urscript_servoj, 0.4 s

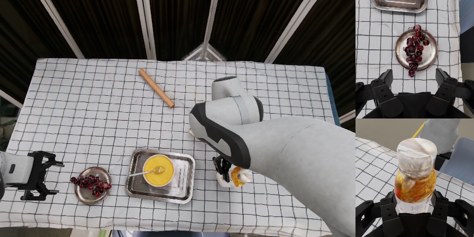R joints -2 16 11 -127 -9 95 122, 340 -226 126, -70 -22 -68, -41 90 13, 53. L joints 30 -20 -2 -162 -23 130 89, 300 350 150, -1 -33 -94, -100 -2 2, 71. Camera 250 -26 858, 36 0 -93, 4 -100 2
servoj([-0.0378, 0.2878, 0.1886, -2.2131, -0.1560, 1.6662, 2.1214]) # right
rq_move(95) # right
servoj([0.5150, -0.3462, -0.0388, -2.8270, -0.4047, 2.2687, 1.5450]) # left
rq_move(41) # left

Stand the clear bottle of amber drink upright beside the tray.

servoj([0.0058, 0.4374, 0.1907, -2.0549, -0.1539, 1.5211, 2.2129]) # right
rq_move(213) # right
